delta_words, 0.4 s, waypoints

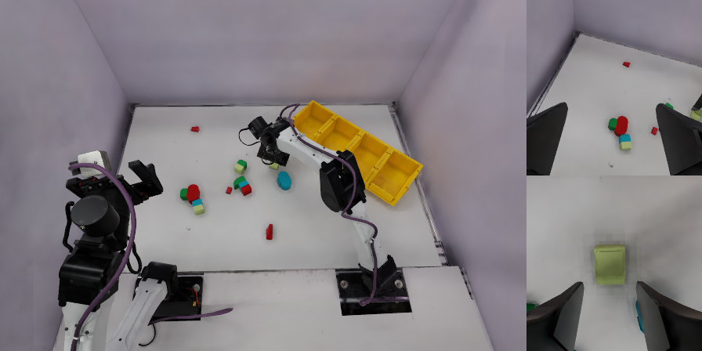R 53 884 602, 19 86 48, 93 1 -38, 53. L -297 563 343, -20 11 97, 96 -18 21, 95. Camera 931, 1 86 51, 100 -1 0

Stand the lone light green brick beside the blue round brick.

R right 6 down 26 away 14 tipaway 1 tipright 1 close 1
